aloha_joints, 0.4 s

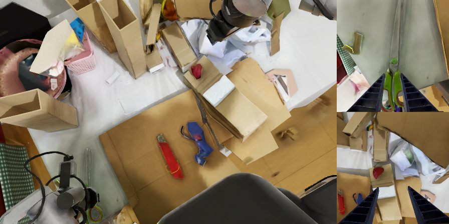R joints -90 -83 83 -93 -102 70 -61, 424 -324 215, 17 6 -98, 4 -100 -6, 59. L joints -70 75 -96 -125 57 54 33, 265 235 36, 12 -5 -99, -39 -92 0, 33. Camera 186 -10 989, 17 -11 -98, -52 -85 0
[-1.213, 1.307, -1.680, -2.181, 0.990, 0.939, 0.573, 0.32, -1.573, -1.443, 1.448, -1.623, -1.773, 1.225, -1.067, 0.57]

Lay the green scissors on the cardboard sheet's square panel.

[-1.260, 1.369, -1.660, -2.256, 1.041, 0.971, 0.585, 0.11, -1.573, -1.443, 1.448, -1.623, -1.773, 1.224, -1.067, 0.58]
